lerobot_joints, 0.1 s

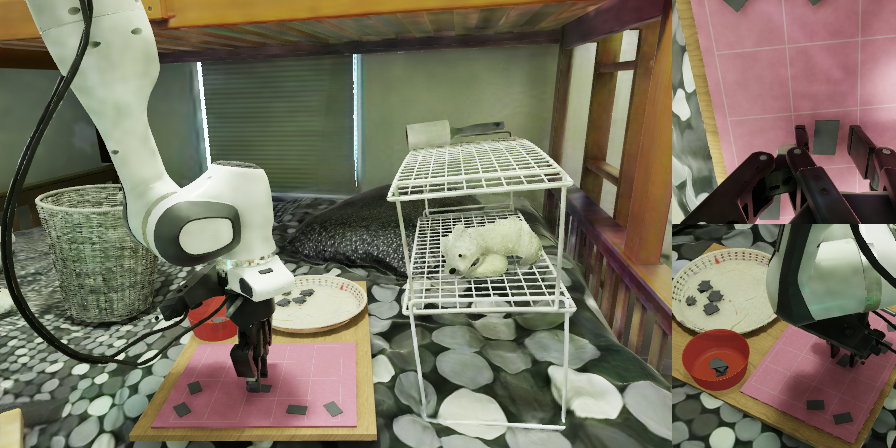R joints 24 21 -9 -144 10 165 45, 435 97 42, -2 -1 -100, 64 77 -2, 36. Camera 225 -512 488, 50 82 -29, 85 -53 -4
{"j1.pos": 23.7, "j2.pos": 20.7, "j3.pos": -9.0, "j4.pos": -144.5, "j5.pos": 9.7, "j6.pos": 164.9, "j7.pos": 44.9, "grip.pos": 41}

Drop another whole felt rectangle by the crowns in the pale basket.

{"j1.pos": 21.6, "j2.pos": 22.3, "j3.pos": -7.3, "j4.pos": -144.2, "j5.pos": 11.9, "j6.pos": 167.3, "j7.pos": 44.1, "grip.pos": 41}
